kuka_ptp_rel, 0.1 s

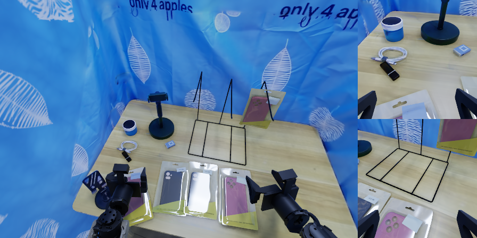R joints 37 -10 -2 137 -6 -31 7, 396 -208 151, 91 19 -37, 21 -98 1, 89. L joints -31 4 2 -125 5 26 1, 446 235 84, 93 -4 -37, -4 -100 1, 89. Torso joints -345. Base. Camera 159 60 708, 66 0 -75, 1 -100 0

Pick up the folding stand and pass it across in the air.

R: PTP_REL {A1 0.00, A2 0.00, A3 0.00, A4 0.02, A5 0.00, A6 -0.04, A7 0.09}
R: GRIP(90.0)
L: PTP_REL {A1 -0.20, A2 -0.11, A3 0.02, A4 -0.16, A5 -0.08, A6 -0.34, A7 -0.95}
L: GRIP(80.2)
